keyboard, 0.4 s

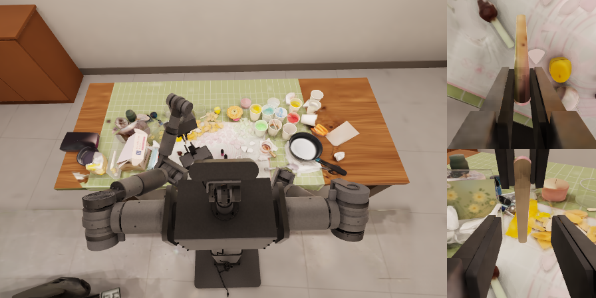R -205 1098 614, -44 31 84, 88 0 47, 27. L -222 1070 640, 2 100 -4, 88 0 48, 8. Camera 1255, -1 88 47, 100 2 0

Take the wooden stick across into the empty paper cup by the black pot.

R> a9 f7 w13 x2 L> f1 s2 x3
